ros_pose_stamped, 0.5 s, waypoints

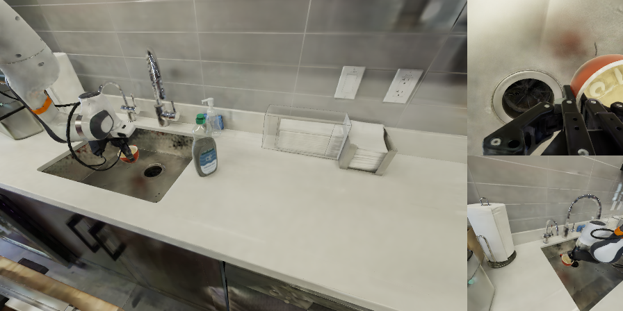R 609 115 -85, 17 4 -98, 56 82 13, 7. Camera 71 -579 482, 75 24 -61, 30 -95 -2
pose: {position: {x: 0.6092, y: 0.1148, z: -0.0846}, orientation: {x: 0.300, y: 0.950, z: 0.045, w: 0.076}}
gripper: {position: 0.0068}

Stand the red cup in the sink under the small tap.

pose: {position: {x: 0.6554, y: 0.1733, z: -0.0975}, orientation: {x: 0.134, y: 0.987, z: 0.062, w: 0.067}}
gripper: {position: 0.0003}
